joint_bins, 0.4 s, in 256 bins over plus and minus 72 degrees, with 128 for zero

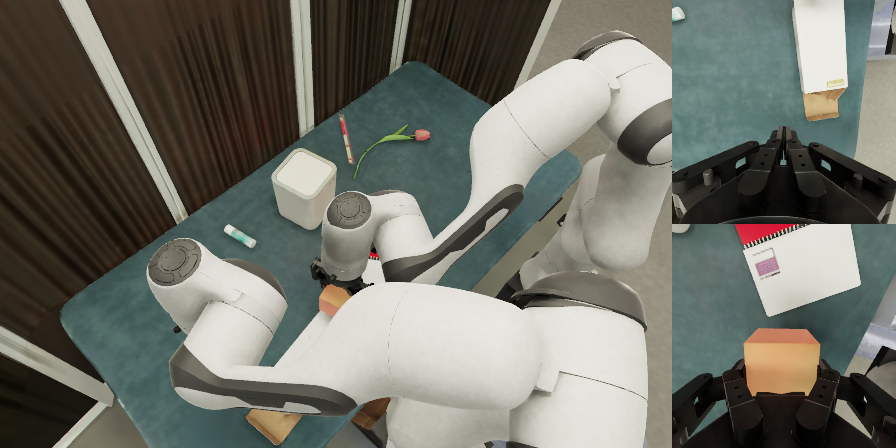R joints 35 9 24 -128 -6 138 87, 288 215 176, 2 2 -100, -94 -35 -3, 63. L joints 11 -27 22 -148 11 123 69, 330 467 271, 1 0 -100, -100 0 -1, 1. Camera 1 499 1107, 39 -36 -85, -68 -74 0

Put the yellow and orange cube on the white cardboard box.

136 142 127 140 121 128 142 69 128 128 128 128 128 128 128 0
